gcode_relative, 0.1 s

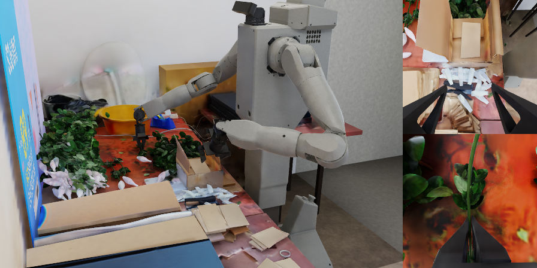R 513 -547 18, 4 34 -94, 99 -14 -1, 6. L 334 102 205, 0 -56 -83, -100 1 0, 88. Camera 965 1699 949, -32 -88 -34, -94 34 0

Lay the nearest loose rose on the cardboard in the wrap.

T1 G91 G1 X1.4 Y0.8 Z15.0 A-0.1 B-0.1 C0.0 S5.4
T2 G91 G1 X0.0 Y0.0 Z0.0 A0.0 B0.0 C0.0 S88.6
